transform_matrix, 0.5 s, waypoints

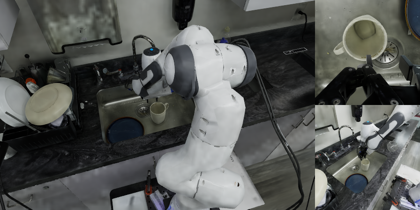R 547 9 35, 10 -1 -100, 6 100 0, 47. Camera -179 170 868, 62 -17 -76, -26 -97 0
matrix: -0.993 0.063 0.097 0.547 0.063 0.998 -0.007 0.009 -0.097 0.000 -0.995 0.035; gripper: 0.047

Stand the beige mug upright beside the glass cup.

matrix: -0.996 0.061 0.068 0.537 0.061 0.998 0.003 0.021 -0.068 0.007 -0.998 -0.021
